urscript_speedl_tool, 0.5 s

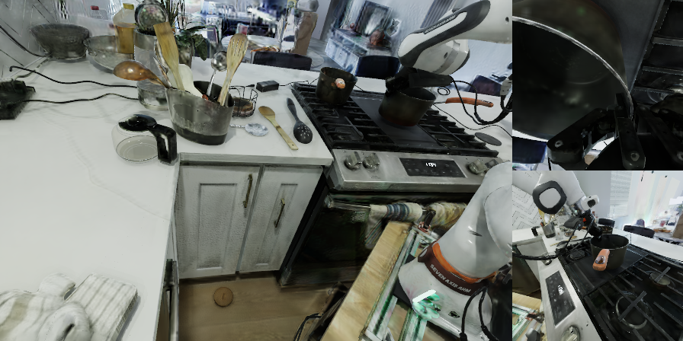R 605 310 987, 3 88 48, -97 13 -19, 4. Camera 451, 10 63 77, 99 -16 0

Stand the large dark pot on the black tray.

speedl(in_tool([0.001, 0.001, 0.001, -0.01, 0.00, -0.01]), a=5)
rq_move(255)
